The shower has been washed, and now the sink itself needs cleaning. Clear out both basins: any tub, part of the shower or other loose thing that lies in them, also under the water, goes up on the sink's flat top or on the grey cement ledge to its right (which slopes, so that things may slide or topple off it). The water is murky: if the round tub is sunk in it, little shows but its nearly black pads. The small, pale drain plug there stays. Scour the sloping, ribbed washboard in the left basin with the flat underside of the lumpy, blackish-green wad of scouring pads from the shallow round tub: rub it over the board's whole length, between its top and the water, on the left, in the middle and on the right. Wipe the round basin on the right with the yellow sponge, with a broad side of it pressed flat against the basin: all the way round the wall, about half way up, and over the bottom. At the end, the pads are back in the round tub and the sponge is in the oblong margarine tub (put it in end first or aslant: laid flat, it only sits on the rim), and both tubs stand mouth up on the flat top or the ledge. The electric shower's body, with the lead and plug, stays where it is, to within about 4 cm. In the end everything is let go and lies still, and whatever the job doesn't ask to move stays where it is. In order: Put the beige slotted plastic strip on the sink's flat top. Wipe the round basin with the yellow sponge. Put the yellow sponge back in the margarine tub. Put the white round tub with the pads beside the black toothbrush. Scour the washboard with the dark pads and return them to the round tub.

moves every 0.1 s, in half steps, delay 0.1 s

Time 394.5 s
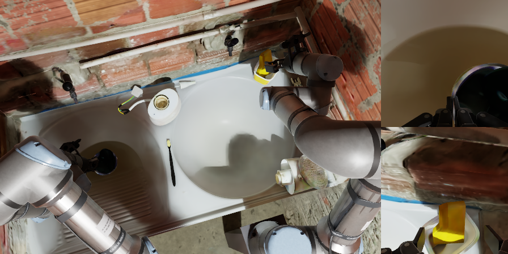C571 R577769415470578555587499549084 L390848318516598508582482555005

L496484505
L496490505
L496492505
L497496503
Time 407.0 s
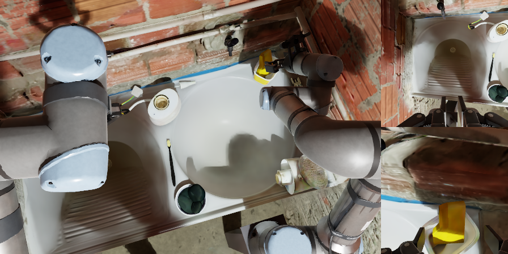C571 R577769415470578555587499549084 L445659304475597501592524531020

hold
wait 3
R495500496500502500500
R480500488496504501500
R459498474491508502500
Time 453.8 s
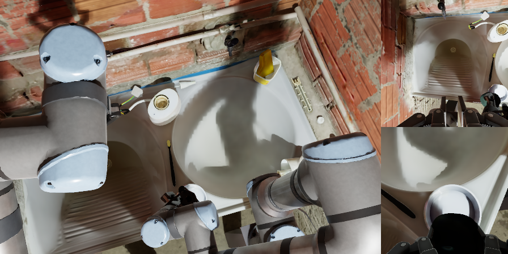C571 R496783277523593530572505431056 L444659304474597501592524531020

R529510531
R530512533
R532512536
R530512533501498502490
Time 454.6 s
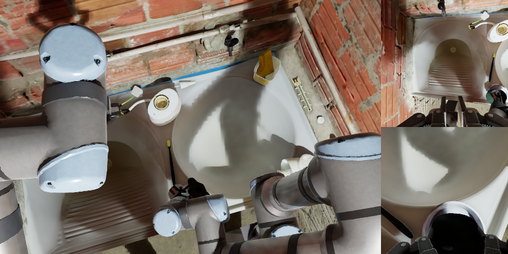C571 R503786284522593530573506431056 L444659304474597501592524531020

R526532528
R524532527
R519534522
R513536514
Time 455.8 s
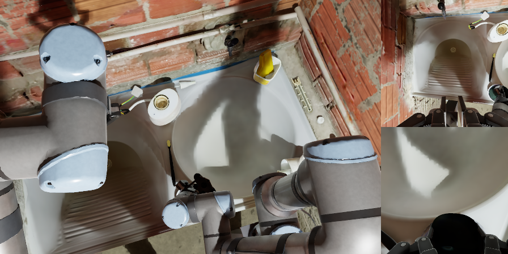C571 R507794289521593530573506431056 L444659304474597501592524531020

R500500500500500500526 L500500500500500500540
R500500500500500500521 L500500500500500500540
R500500500500500500506 L500500500500500500537
L500500500500500500527
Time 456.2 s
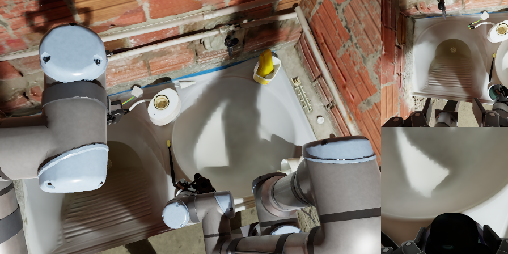C571 R507794289521593530573506431082 L444659304474597501592524531061

L500500500500500500527
L500500500500500500513
hold
hold
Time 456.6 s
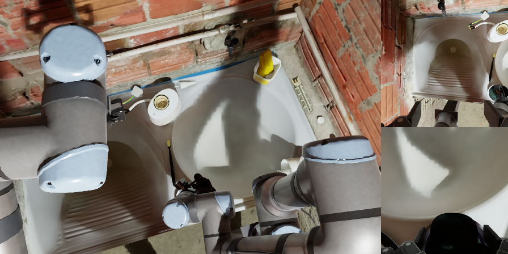C571 R507794289521593530573506431082 L444659304474597501592524531087

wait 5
R499492498
R497484495
R493478494
R492476492
R492476492
R492478492
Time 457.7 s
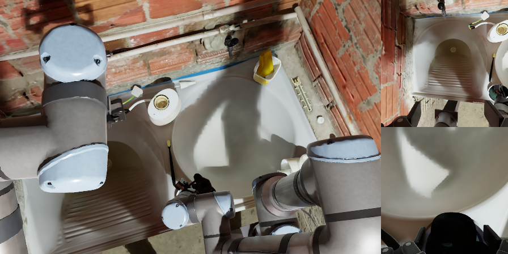C571 R506792288522593531573506432082 L444659304474597501592524531087

R494480492
R494482492
R494482492
R494484492
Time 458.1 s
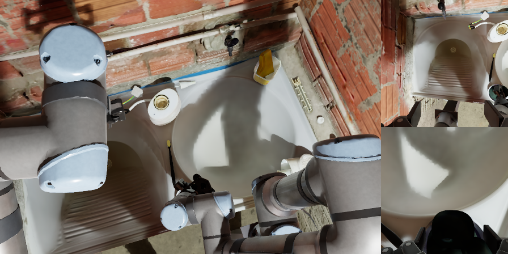C571 R506790287522593531573506432082 L444659304474597501592524531087

R493486494
R495486495
R495488495
R495488495
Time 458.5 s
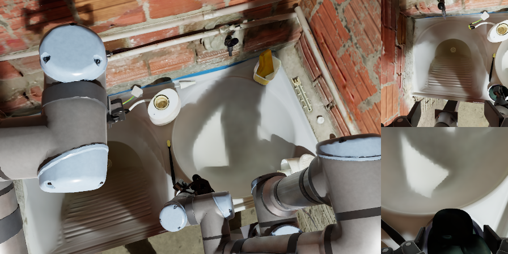C571 R505788287522593531573506432082 L444659304474597501592524531087

R495490495
R495490496
R497492497
R497492497
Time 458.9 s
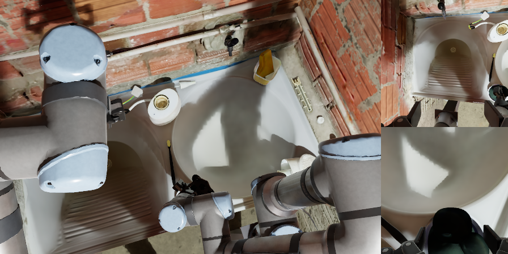C571 R505787286522593531573506432082 L444659304474597501592524531087

R497492495
R497490495
R495490495
R495490495
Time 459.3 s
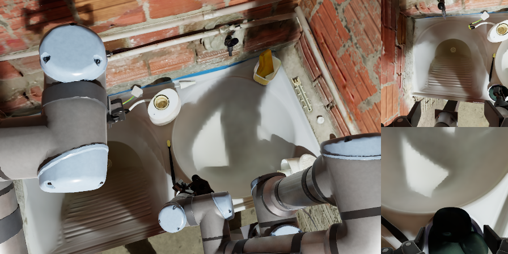C571 R505786286522593531573506432082 L444659304474597501592524531087

R495492496
R497492497
R497494497
R497496497
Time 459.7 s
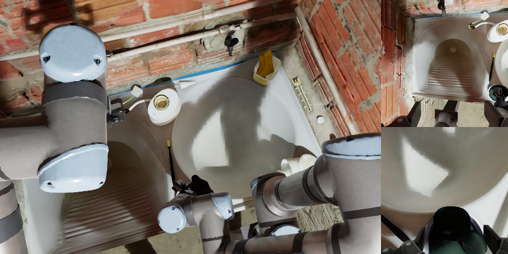C571 R505785286522593531573506432082 L444659304474597501592524531087

hold
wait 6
R501492511498500499500
R501466534495500496500
R506428570491502495500
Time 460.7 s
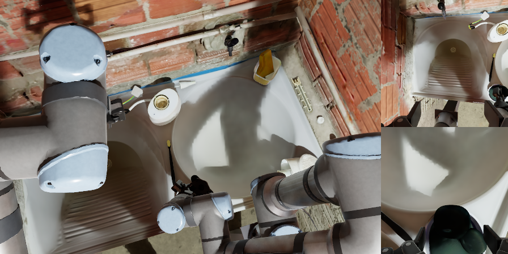C571 R504784286521593530573505431082 L444659304474597501592524531087

R519384611487502494500
R541342646483504493500
R573312667481504493500
R567348634485504496500
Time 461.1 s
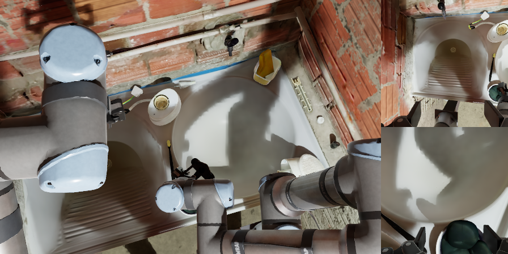C571 R506773297524594525572500431082 L444659304474597501592524531087

R587344628486502496500
R595358609488502499500
R588380586490502499500
R567414560494502500500
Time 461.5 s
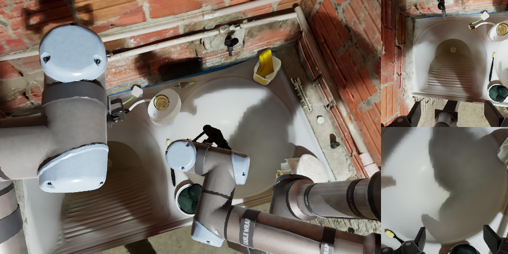C571 R515754313526595519571495430082 L444659304474597501592524531087

R544446537
R524472519
R512486509
R507494504
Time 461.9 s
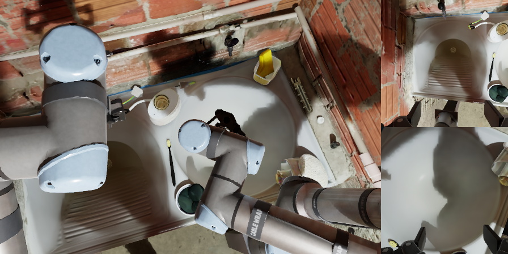C571 R521745319525595517571494430082 L444659304474597501592524531087

R503498503
hold
hold
hold
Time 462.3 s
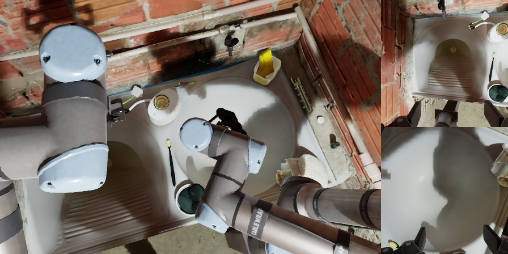C571 R522745319525595517571494430082 L444659304474597501592524531087

hold
hold
hold
hold
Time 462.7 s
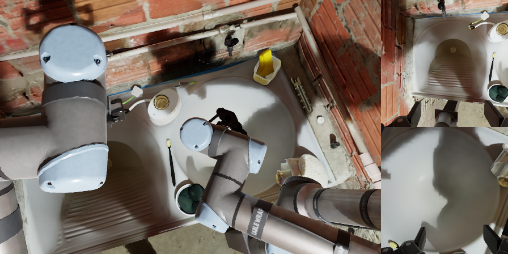C571 R522745319525595517571494430082 L444659304474597501592524531087

hold
hold
hold
hold
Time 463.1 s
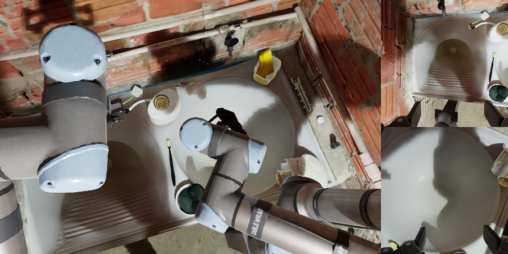C571 R522745319525595517571494430082 L444659304474597501592524531087

hold
hold
hold
hold
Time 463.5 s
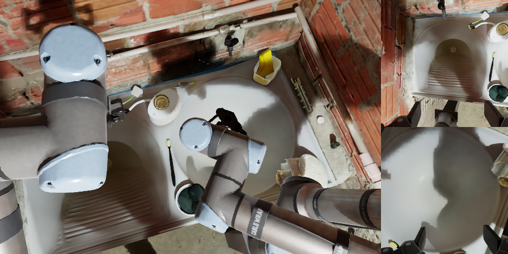C571 R522745319525595517571494430082 L444659304474597501592524531087

done
